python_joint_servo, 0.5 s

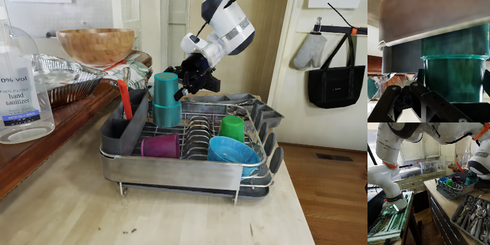R joints -17 36 3 -94 70 111 -126, 721 28 161, 29 84 -45, -94 33 1, 72. Camera 422 630 405, 33 -83 -44, -92 -39 4
arm.servo_j([-0.295, 0.625, 0.044, -1.634, 1.225, 1.930, -2.191])
arm.gripper.move(0.072)

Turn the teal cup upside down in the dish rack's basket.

arm.servo_j([-0.295, 0.669, 0.047, -1.626, 1.234, 1.949, -2.224])
arm.gripper.move(0.033)
